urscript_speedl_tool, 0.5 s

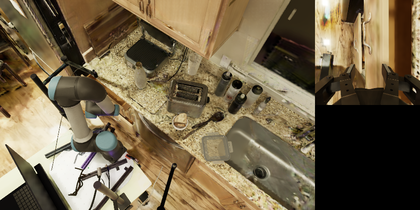R -424 1460 807, 4 93 36, 62 -31 72, 50. Camera 1435, 0 89 46, 100 0 0

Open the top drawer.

speedl(in_tool([-0.030, 0.016, 0.007, -0.09, -0.13, 0.00]), a=5)
rq_move(105)
